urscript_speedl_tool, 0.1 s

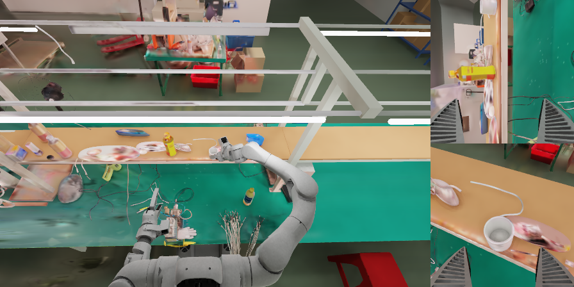R 40 1026 720, -25 80 54, 91 0 42, 106. L -291 1030 423, 0 33 94, -1 94 -33, 119. Camera 1576, 1 79 62, 100 -2 0

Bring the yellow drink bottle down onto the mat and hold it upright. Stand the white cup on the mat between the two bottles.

speedl(in_tool([0.021, -0.009, -0.006, 0.03, -0.01, -0.01]), a=5) # right
rq_move(26) # right
speedl(in_tool([0.000, 0.000, 0.000, 0.00, 0.00, 0.00]), a=5) # left
rq_move(2) # left
